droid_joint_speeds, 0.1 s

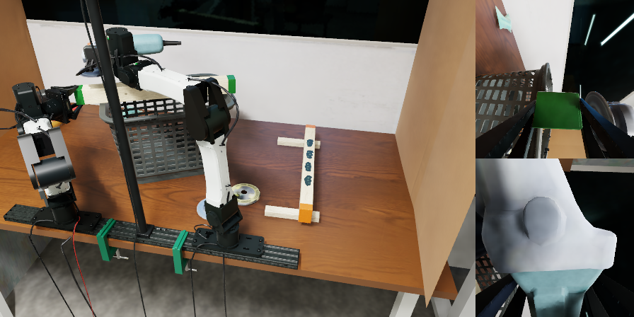R joints 61 98 96 2 32 -93, 328 162 459, 87 48 2, -4 2 100, 62. L joints 39 43 26 15 58 -90, 275 299 305, 95 -31 -1, 1 2 100, 53. Camera -777 -413 853, 81 14 -56, 18 -98 1

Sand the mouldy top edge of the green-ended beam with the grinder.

[-0.10, -0.25, 0.03, -0.52, -0.23, 0.84, 0.79, 0.00, 0.00, 0.00, 0.00, 0.00, 0.00, 0.81]
